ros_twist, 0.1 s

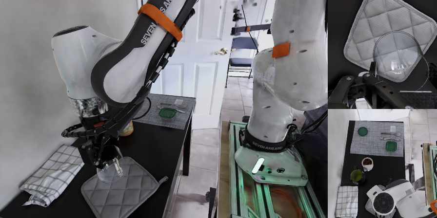R 447 230 160, 0 0 -100, 2 100 0, 73. Camera 165 511 541, 29 -80 -53, -95 -31 -4

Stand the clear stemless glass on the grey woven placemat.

twist: {linear: {x: 0.004, y: 0.000, z: 0.000}, angular: {x: 0.00, y: 0.00, z: 0.00}}
gripper: {position: 0.034}
